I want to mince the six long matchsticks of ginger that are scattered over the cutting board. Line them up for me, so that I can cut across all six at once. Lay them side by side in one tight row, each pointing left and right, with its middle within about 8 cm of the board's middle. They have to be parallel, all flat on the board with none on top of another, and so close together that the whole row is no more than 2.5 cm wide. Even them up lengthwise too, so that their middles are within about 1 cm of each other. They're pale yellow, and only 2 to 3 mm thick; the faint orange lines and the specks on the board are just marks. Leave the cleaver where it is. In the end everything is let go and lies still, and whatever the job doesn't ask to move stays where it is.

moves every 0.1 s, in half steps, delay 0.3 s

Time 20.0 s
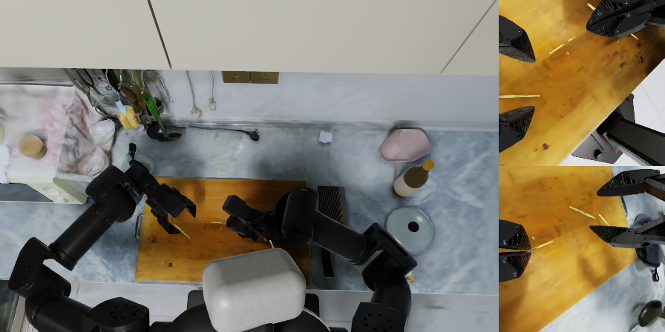C568 R483801321451581532552497585001e585751271 L450801315537588469435500424060e382730263

R552538500496536500519e524516447
R548538498498530498514
R530528495498522500509
R528526497498520500500
R522520499498520500500
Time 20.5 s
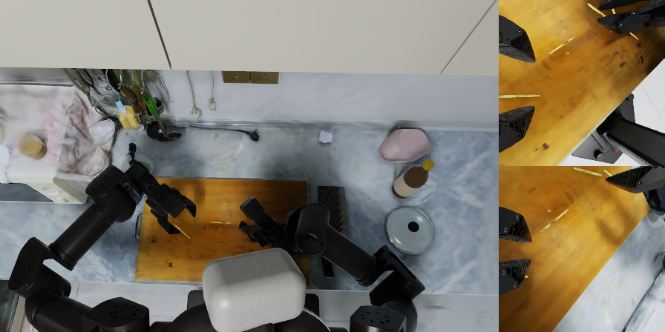C568 R497809323463581545576499564028e589757258 L450801315537588469435500424060e382730263

R522520499498518500500
R514516497498514502500
R512514499500510500500
R512512499500512498500
R512512499500514498500
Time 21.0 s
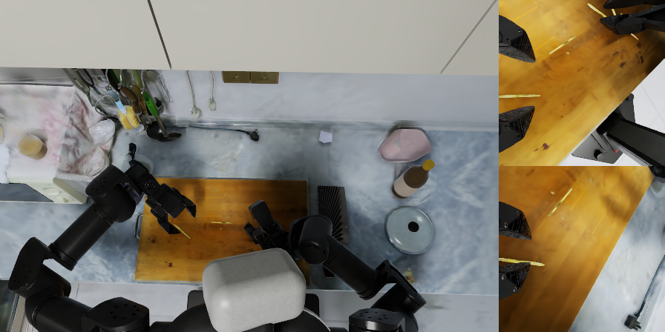C568 R502813323470581550586499552031e589760251 L450801315537588469435500424060e382730263

R508512498498514500500
R508512498498514500500
R508510500498514502500
R506510496498510500500
R506508498e489508486
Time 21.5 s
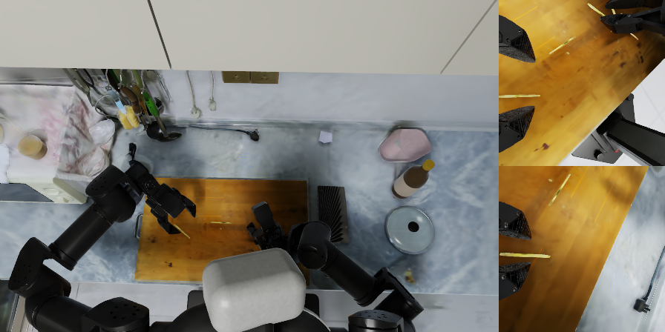C568 R505815323477582553591498541031e588762247 L450801315537588469435500424060e382730263

hold
hold
hold
hold
R498504504500500500493
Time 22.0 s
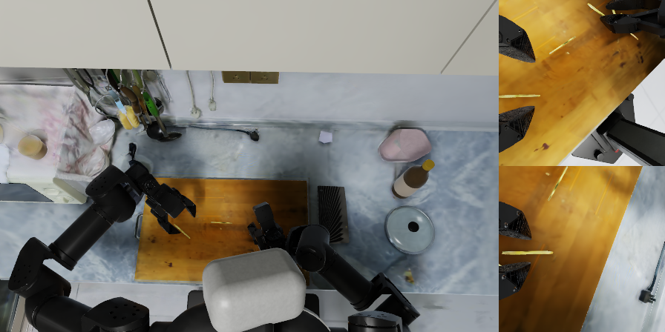C568 R506816323480582554593498537031e586763245 L450801315537588469435500424060e382730263

R498506508500500500493
R500504510500500500495
R500504510
R500504508
R498504504
R498504502
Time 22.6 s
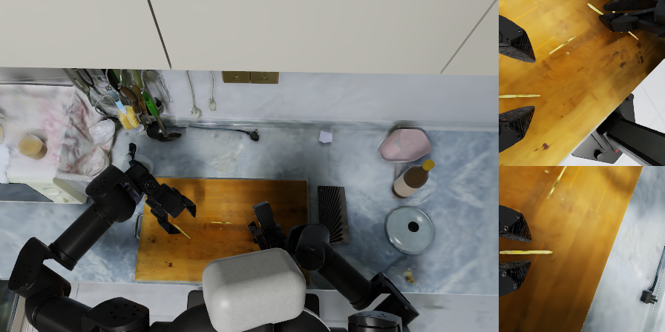C568 R506818324480582553593499537025e586763245 L450801315537588469435500424060e382730263

R498506502
R500506502
R500506500
R500500500
hold
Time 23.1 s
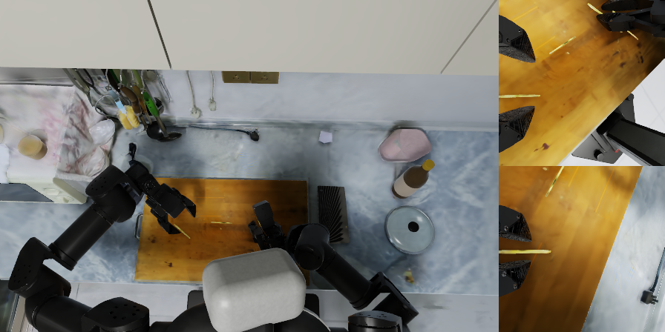C568 R505819325479582554593499537025e585763245 L450801315537588469435500424060e382730263

hold
hold
hold
R500504500
R500508500
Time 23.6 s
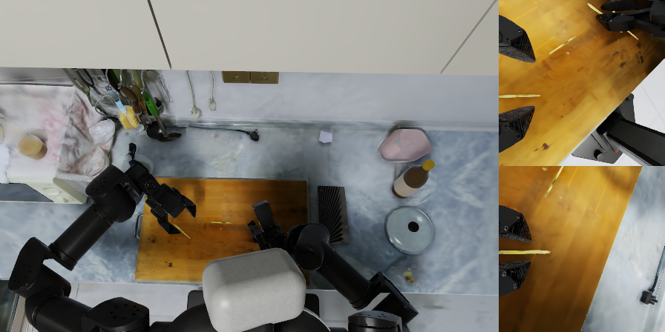C568 R505819325479582554593499537025e585763245 L450801315537588469435500424060e382730263

R500508500500500500475
R502506498500500500475
R502506496500500500483
R502506494
R502506494
R502506494
R502506494
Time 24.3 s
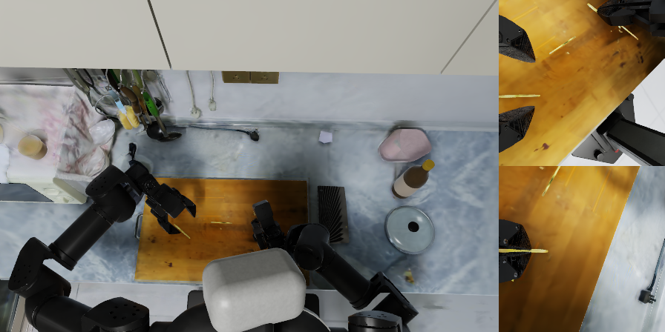C568 R505819326479581555593499537001e585763245 L450801315537588469435500424060e382730263

R502506494
R502506494
R502506494
R502506494
R502506494
R502506494
R502506494
R502506494
R502496494
R502486494
R478474493500482500500
R456464496500466500500
R440454499502462500500
R434450499504462502500
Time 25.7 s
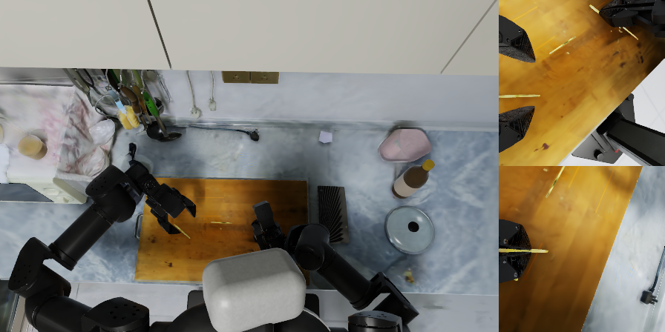C568 R504818323477582552591499542001e585762248 L450801315537588469435500424060e382730263

R428452491502460502500
R432450493502460500500
R438454497502460502500
R450462500502460502500
R476480505504478500500
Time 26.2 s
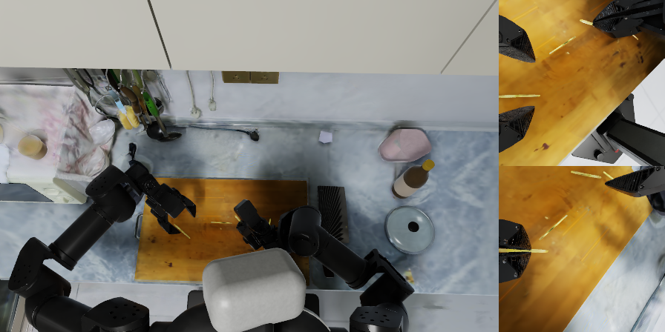C568 R487807320460582540570499571001e583758261 L450801315537588469435500424060e382730263

R494490508504494500500e505482522
Re506490510
R500496504
R500498504
hold
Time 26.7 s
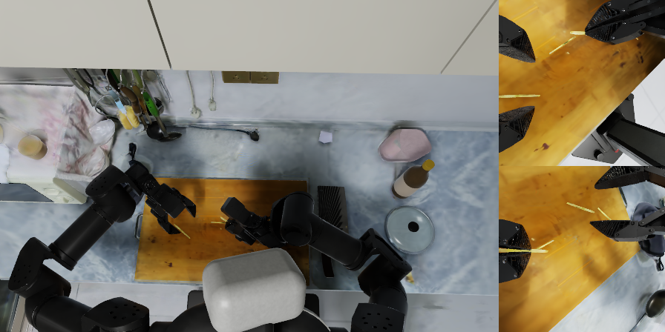C568 R481803319453582533556499583001e582753271 L450801315537588469435500424060e382730263

hold
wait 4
R494506500500492500500 L494508498500500500492
R488514501500482500500 L488516499500500500492
R490518502500480498500 L486522497500500502484
R492518502500480498500 L486524495500500502488
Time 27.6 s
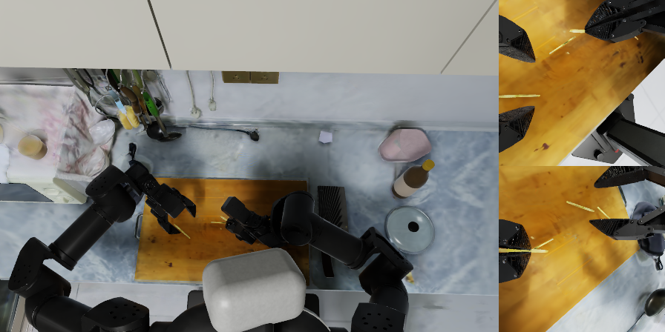C568 R480803320451581532554500584001e583751272 L450801315537588469435501424059e382730263

R490518502502478498500 L488524495498500500483
R492520502502478498500 L486526495498498500488
R490520500500478498500 L490526496500498500483
R492522502500480498500 L490526494500500500488
R492522504502480498500 L488528495500500500492
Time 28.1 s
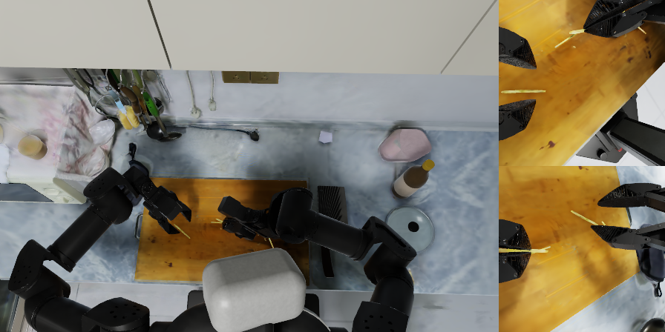C568 R476807320446581522537500593001e584745278 L446806315537588469435500424036e382730262

R492522500500478498500 L490528494
R492522500500478498500 L494528494
R492522502500478498500 L496530496
R496524500500480498500 L496530496
R498524502502480500500 L498530496
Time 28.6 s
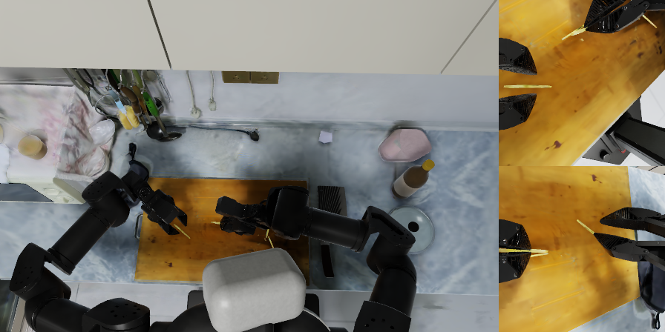C568 R474812320443582511518500598001e584739284 L444812314537588470435501424025e382731261

R498522500500488500500 L498524496
R498520502 L500520496
R494512500 L500516498
R496510498 L502514496
R498508496500500500514 L502508498498500500476
